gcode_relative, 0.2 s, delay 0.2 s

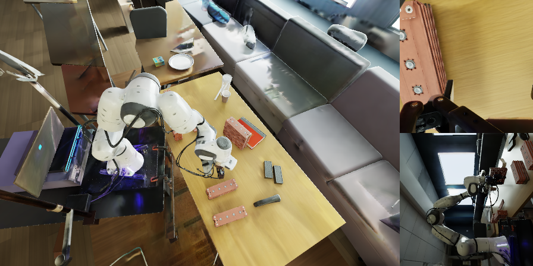R 533 -96 118, 0 -1 -100, -9 100 -1, 89. Camera 379 -481 1173, 6 53 -84, 100 -10 1

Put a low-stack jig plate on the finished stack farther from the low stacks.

G91 G1 X-7.5 Y29.1 Z-0.5 A0.1 B0.0 C-5.4 S88.9
